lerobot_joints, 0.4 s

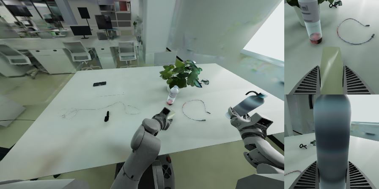R joints -103 -10 36 -127 38 -8 -16, 350 -644 152, 77 -58 -26, -60 -80 0, 69. L joints 73 -5 48 -134 43 69 -28, 356 -176 73, 53 -52 -67, -70 -71 0, 58. Base. Camera 58 21 629, 70 -1 -71, -2 -100 0
{"right_j1.pos": -102.9, "right_j2.pos": -10.1, "right_j3.pos": 36.2, "right_j4.pos": -127.2, "right_j5.pos": 38.0, "right_j6.pos": -8.3, "right_j7.pos": -15.7, "right_grip.pos": 58, "left_j1.pos": 72.6, "left_j2.pos": -4.5, "left_j3.pos": 48.4, "left_j4.pos": -133.5, "left_j5.pos": 43.3, "left_j6.pos": 69.2, "left_j7.pos": -27.6, "left_grip.pos": 48, "forward.pos": 0.0, "left.pos": 0.0, "turn_left.pos": 0.0}

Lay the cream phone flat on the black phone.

{"right_j1.pos": -102.9, "right_j2.pos": -10.1, "right_j3.pos": 36.2, "right_j4.pos": -127.2, "right_j5.pos": 38.0, "right_j6.pos": -8.3, "right_j7.pos": -15.7, "right_grip.pos": 24, "left_j1.pos": 72.6, "left_j2.pos": -4.5, "left_j3.pos": 48.4, "left_j4.pos": -133.5, "left_j5.pos": 43.3, "left_j6.pos": 69.2, "left_j7.pos": -27.5, "left_grip.pos": 14, "forward.pos": 14.3, "left.pos": 12.6, "turn_left.pos": -2.0}
